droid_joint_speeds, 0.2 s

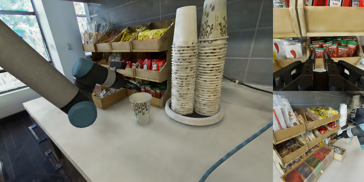R joints -204 -66 125 -205 -77 -11, 654 -80 89, 83 -12 -54, -12 -99 4, 18. Camera 208 -516 327, 66 65 -38, 67 -74 -10

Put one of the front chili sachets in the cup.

[0.01, 0.06, -0.06, -0.01, -0.01, 0.00, 0.60]
